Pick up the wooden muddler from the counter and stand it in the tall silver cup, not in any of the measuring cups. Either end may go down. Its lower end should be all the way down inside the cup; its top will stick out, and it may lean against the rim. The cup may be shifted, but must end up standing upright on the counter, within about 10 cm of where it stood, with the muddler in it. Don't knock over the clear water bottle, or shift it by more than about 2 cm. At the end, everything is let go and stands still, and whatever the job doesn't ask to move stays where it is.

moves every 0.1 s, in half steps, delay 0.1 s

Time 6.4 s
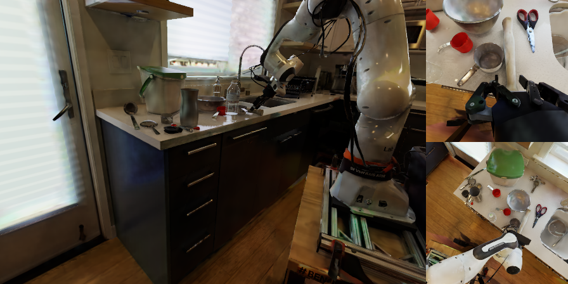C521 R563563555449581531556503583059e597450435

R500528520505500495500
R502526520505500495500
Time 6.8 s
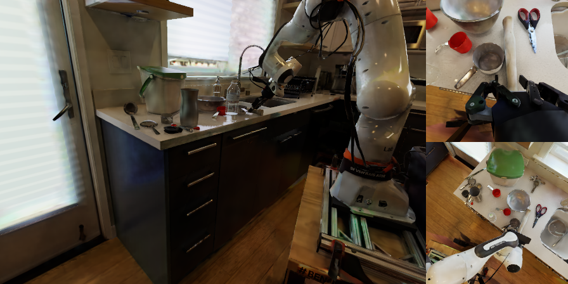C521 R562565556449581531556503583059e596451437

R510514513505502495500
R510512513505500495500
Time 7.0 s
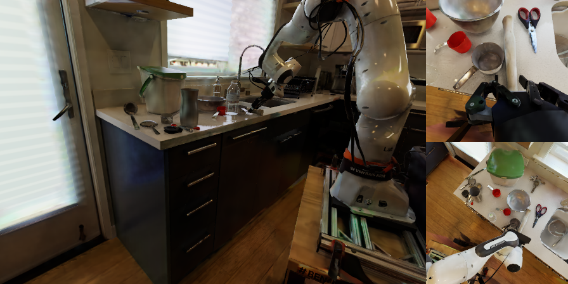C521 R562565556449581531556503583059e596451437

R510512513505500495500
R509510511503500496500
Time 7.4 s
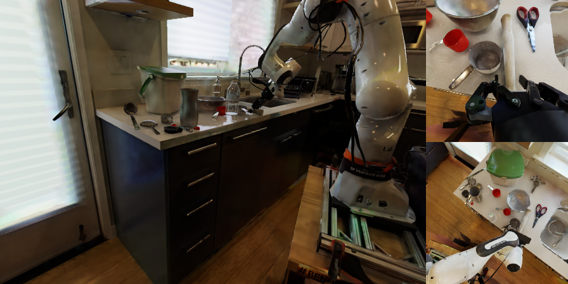C521 R563566558451581532556501583059e596452438

hold
hold
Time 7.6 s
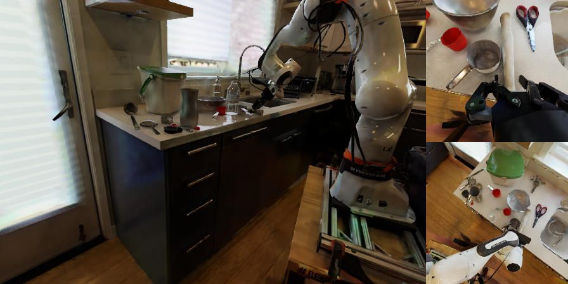C521 R563567558451581533556500583059e596452439

hold
hold
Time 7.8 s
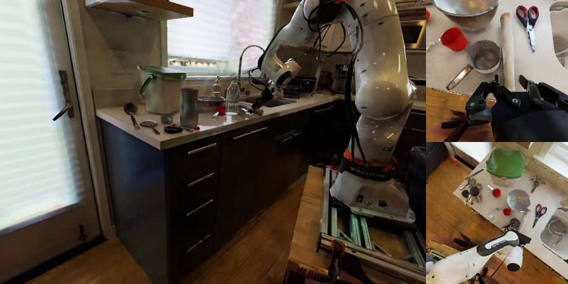C521 R563567558451581533556500583059e595452439

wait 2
R502500498500500500460
R502500498500500500460
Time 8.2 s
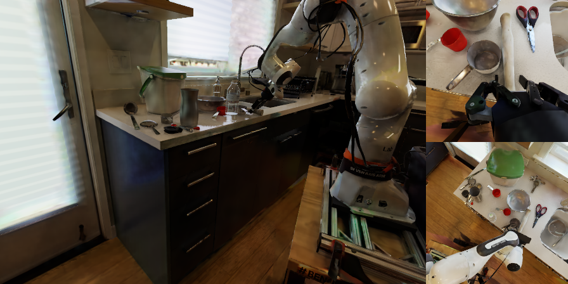C521 R563567558451581533556500583057e595452439

R502502498500500500460
R502502498500500500460
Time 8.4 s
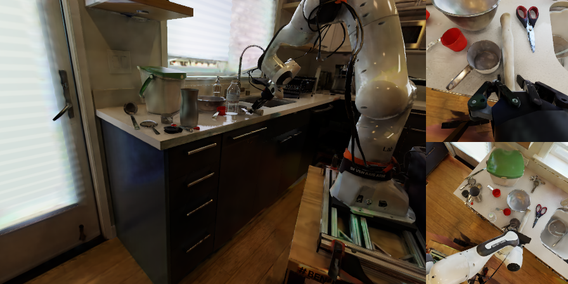C521 R563567558451581533556500583043e595452439

R502502498500500500462
R502500498500500500468
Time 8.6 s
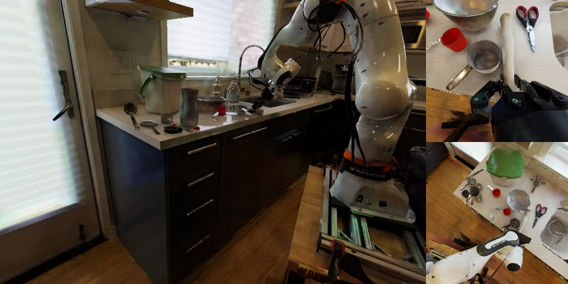C521 R563567558451581533556500583032e595452439

R509466505500500500468
R516432512500500500468
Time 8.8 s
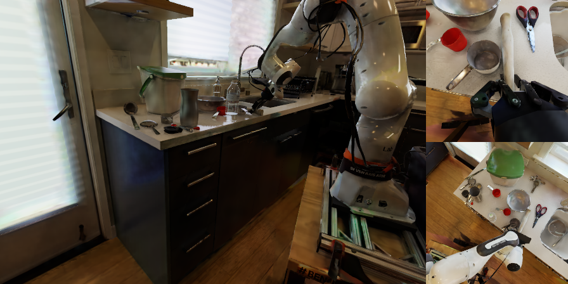C521 R563567558451581533556500583032e596452439

R523390521505492493490
R525354523509486489490
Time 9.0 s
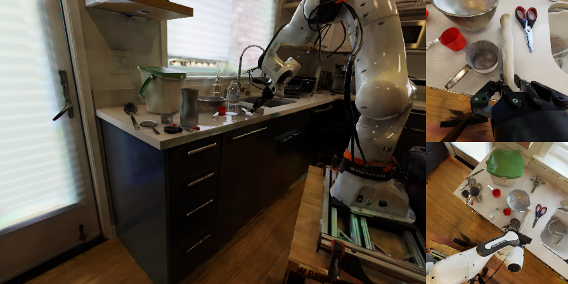C521 R565564560453582533555498583032e596452438

R513340510512476482490
R503344494513470478490
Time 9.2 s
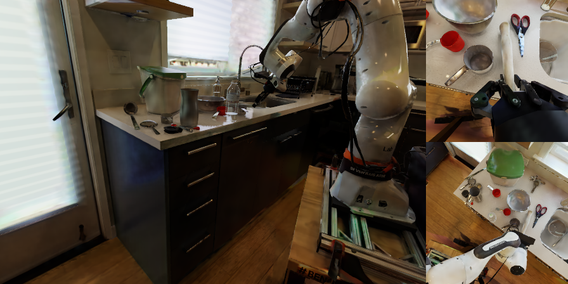C521 R568555563456583535551492586032e598450436

R489358473515466474490
R481372460515464472490
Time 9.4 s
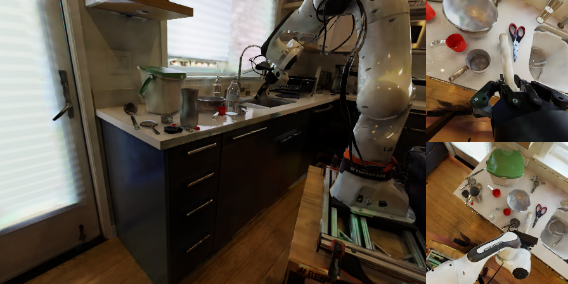C521 R569544565459584536543483589032e601447432

R474382449515464472490
R470388439515464472490
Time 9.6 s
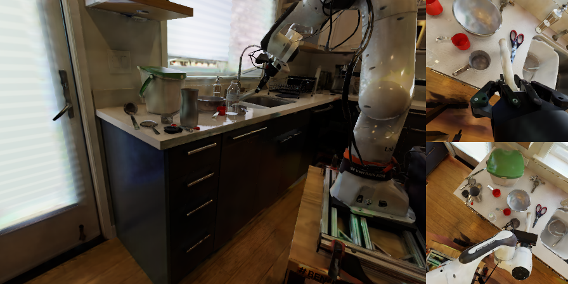C521 R567534564463585537532474591032e603444428

R467396427514466470490
R462400420514466470490
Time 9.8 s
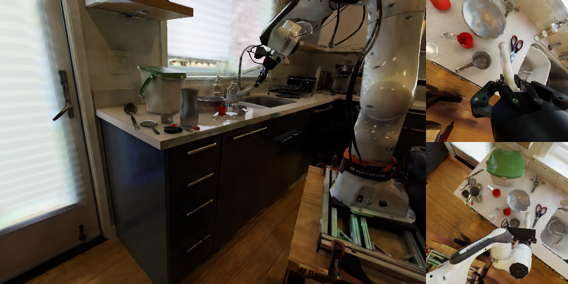C521 R564524561468586539517465592032e607441423

R455404411515466472490
R452408407515466472490
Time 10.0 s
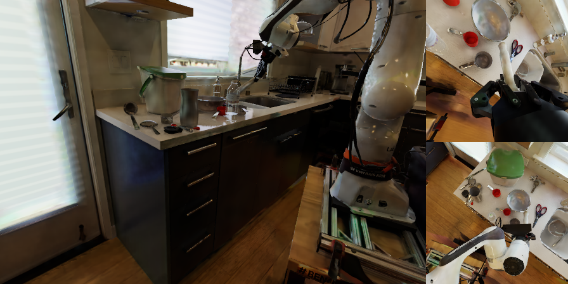C521 R561518558471587540508460591032e609439419

R448414402515466472490
R441418400514466470490
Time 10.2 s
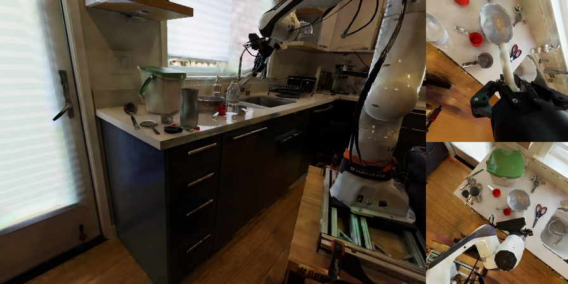C521 R557511553475587543495455589032e613438415

R437422399514466470490
R433426399514466470490
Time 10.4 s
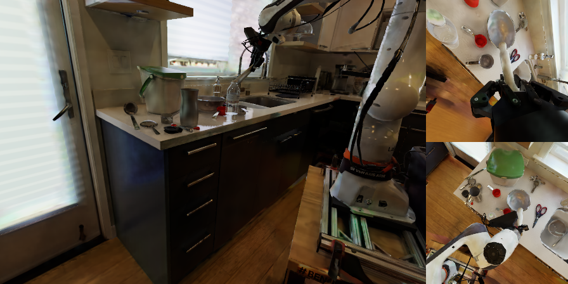C521 R552505548478587545483451586032e616436411

R438436405515468472490
R445444414513472472490
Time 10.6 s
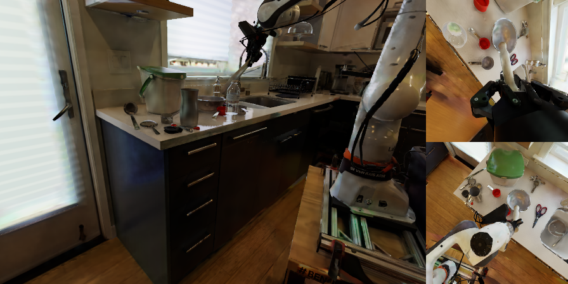C521 R546499541480586547470449581032e619436408

R456454425511478476490
R457460431511480476490
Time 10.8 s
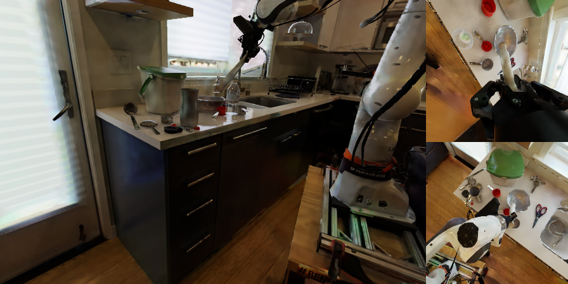C521 R540495536482585549460448575032e620435406

R455460433513480476490
R456460437513480476490
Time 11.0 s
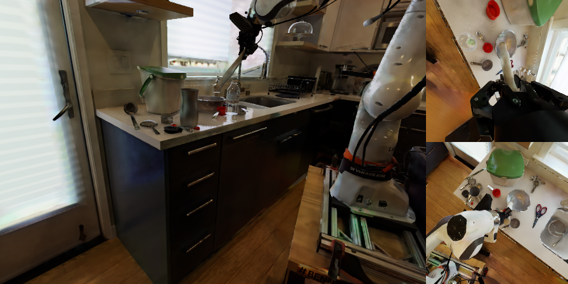C521 R536492531483584551452448570032e621435404

R452458435513480476490
R450456438513480476490
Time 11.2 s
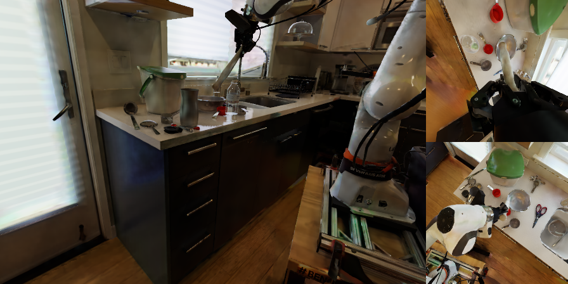C521 R531489527485583553444448565032e622435403

R452456441513482476490
R451456444515480476490
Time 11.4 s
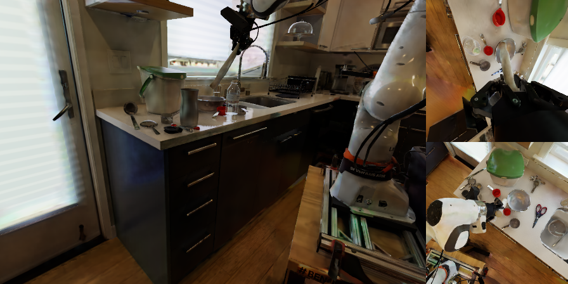C521 R527487522486582556438449559032e622435402

R449456444515478474490
R451458448515480474490
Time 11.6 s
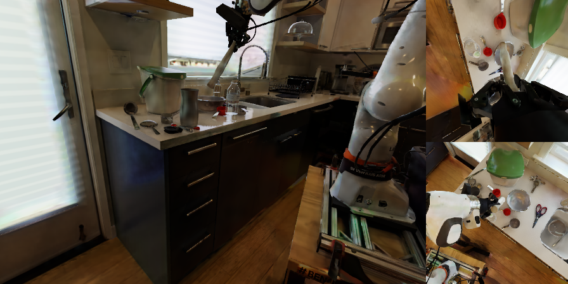C521 R522484518487580558432450554032e621435401

R449458448515478472490
R445458448517476472490
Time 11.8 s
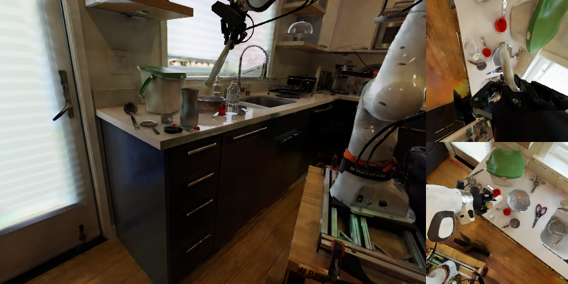C521 R517482513487579560426452547032e620435401

R448462456515478474490
R444464456517476472490
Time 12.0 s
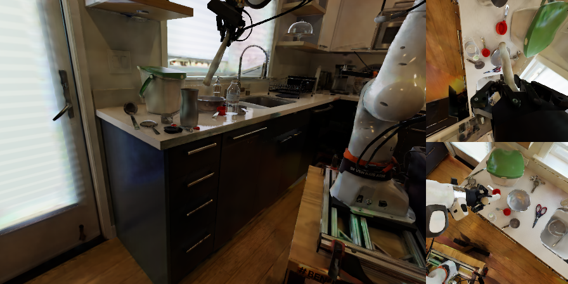C521 R513479509488577562421455540032e620435400

R440464457518476470490
R445468464517478472490
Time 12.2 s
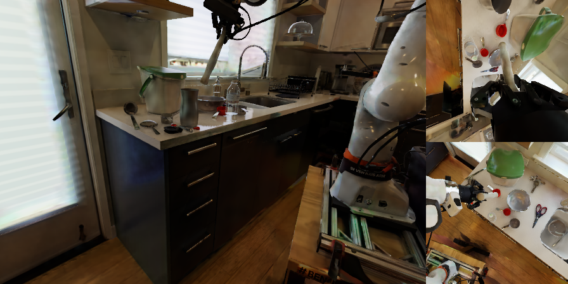C521 R507477504488575565414459531032e618435400

R439470461517478472490
R437468461518476470490
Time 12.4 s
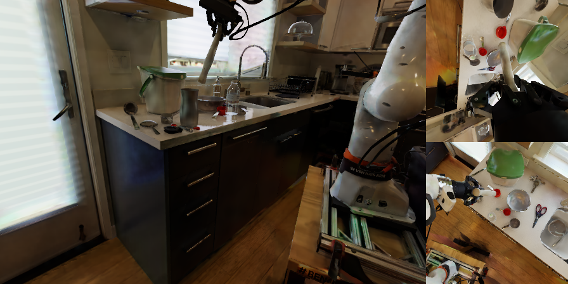C521 R503476501488573567411462525032e617435400

R446470468517480472490
R439472465519478472490
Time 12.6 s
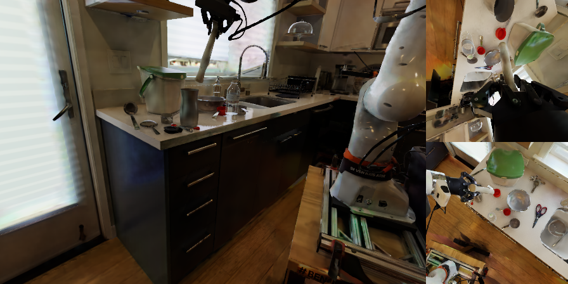C521 R499474497487571569407467518032e615435400

R435470462520474469490
R448474470517480474490
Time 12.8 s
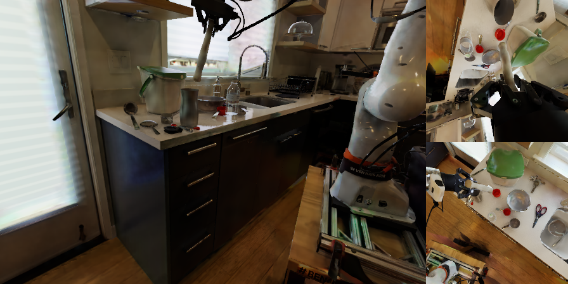C521 R494473494487569571405471510032e613435400

R448476470517480474490
R453478476517480474490
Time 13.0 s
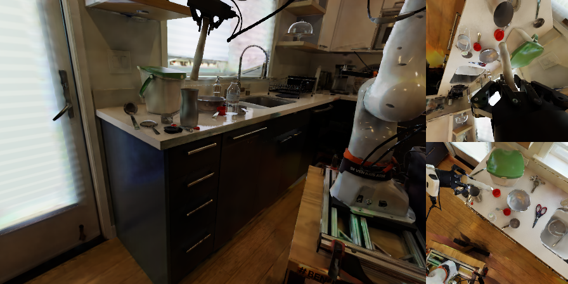C521 R489472490486567573403477503032e611436400

R457478479517482474490
R468480486516486480490
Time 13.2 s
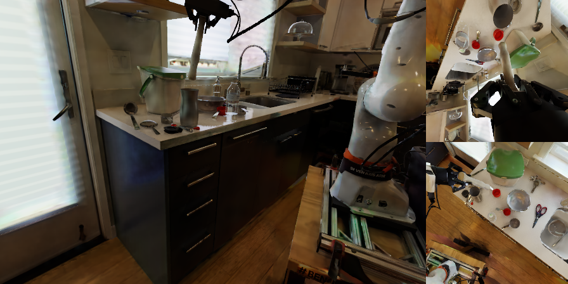C521 R486471488485565574402482496032e610436400

R472482487514488482490
R477482491512490482490
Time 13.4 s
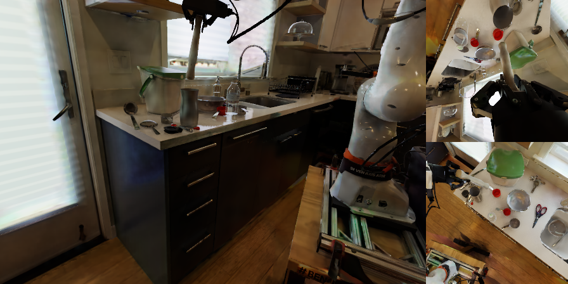C521 R483471486484563576401487491032e608436400

R479482493512490482490
R481482492510492485490
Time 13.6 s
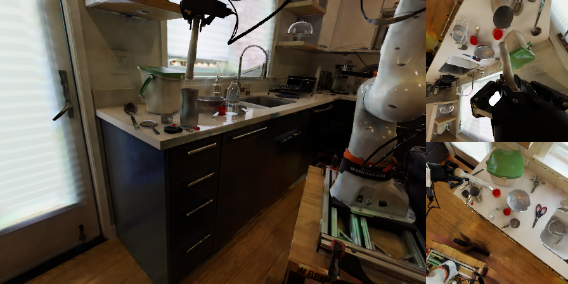C521 R481471485484563576401489488032e607436400

R483484494510494487490
R487484496509496489490
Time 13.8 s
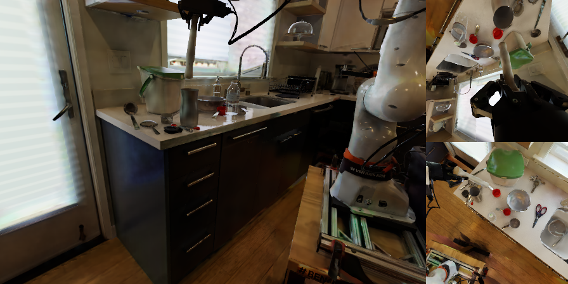C521 R480470484483562577401492485032e606436400

R487486496509496489490
R487486496511496489490
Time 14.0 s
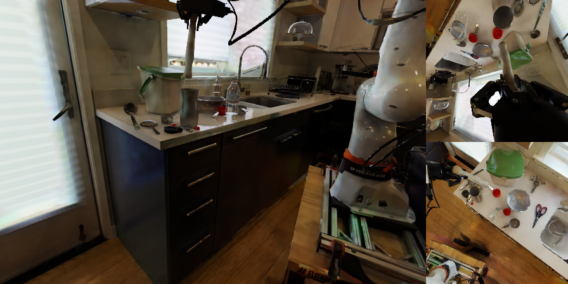C521 R479470483483561577402494483032e606436400

R490484497511496489490
R492486499509498491490
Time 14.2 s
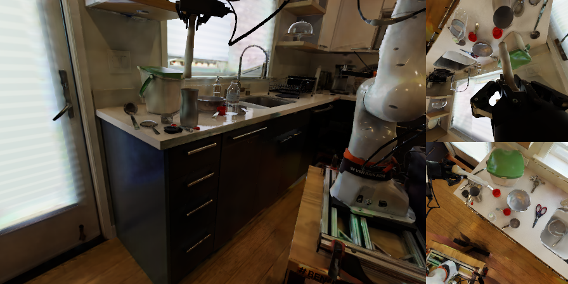C521 R478470483483561578402496481032e606437400

R496486500507500493490
R498484502505502493490
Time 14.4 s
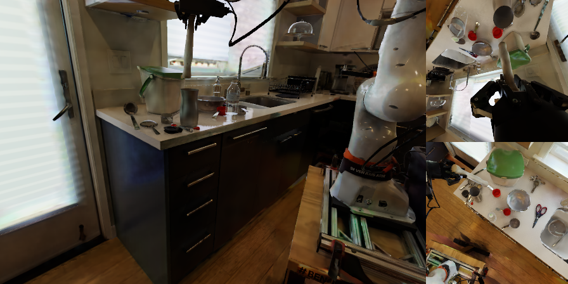C521 R477470482482560578402497480032e605437400

R500484504505502493490
R500484504505502495490
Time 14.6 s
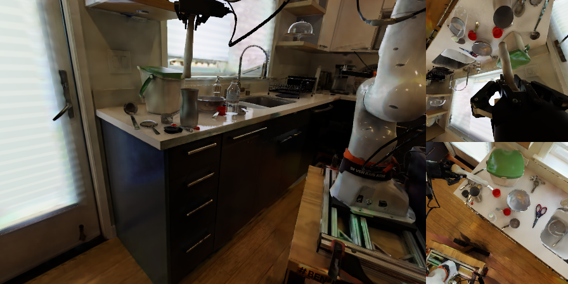C521 R477470482483560578402498480032e605437400

R498488502
R498492502
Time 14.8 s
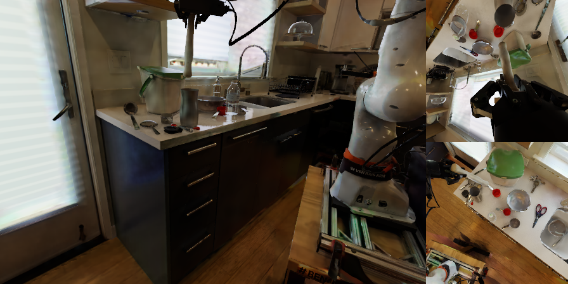C521 R477469482484559579402499480032e605437401

hold
hold
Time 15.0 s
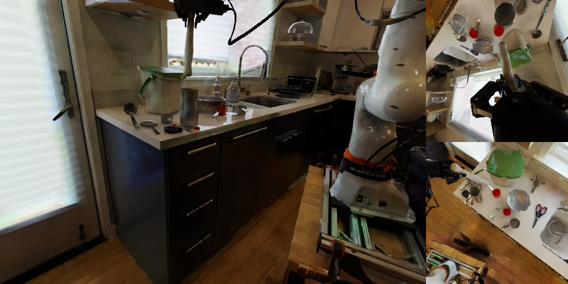C521 R477468482484559579402500481032e604437401

hold
hold
